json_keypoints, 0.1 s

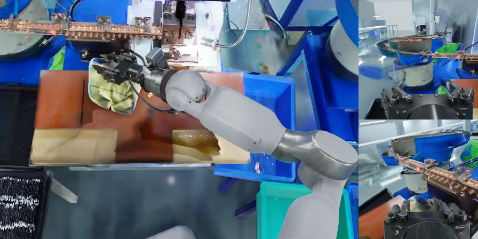R 682 -87 86, 73 58 -35, 58 -81 -14, 44. L 534 307 158, 92 -29 -26, -31 -95 -1, 88. Camera 146 -63 866, 34 -20 -92, -37 -93 7
{"right": {"points": [593.7, -157.1, 128.1, 663.2, -61.0, 91.0, 700.2, -112.8, 81.8]}, "left": {"points": [424.0, 342.0, 189.8, 517.7, 255.3, 158.1, 550.8, 357.9, 158.9]}}

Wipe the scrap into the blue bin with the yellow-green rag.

{"right": {"points": [588.1, -169.0, 127.8, 660.7, -76.6, 90.3, 693.0, -123.4, 81.5]}}
